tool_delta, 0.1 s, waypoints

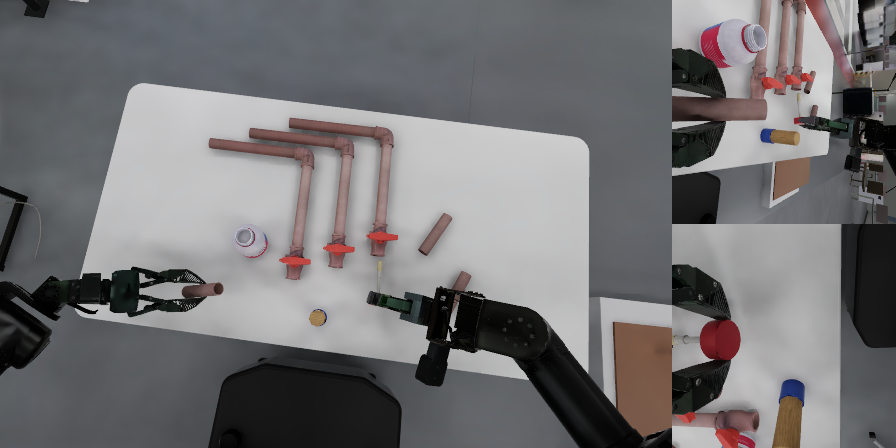R 93 926 22, -56 81 17, -79 -59 18, 42. L -278 851 39, 91 42 4, 4 0 -100, 25. Camera 964, 0 98 21, 100 0 0

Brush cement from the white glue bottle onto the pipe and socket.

R492502511500497498458 L500500500500500500475
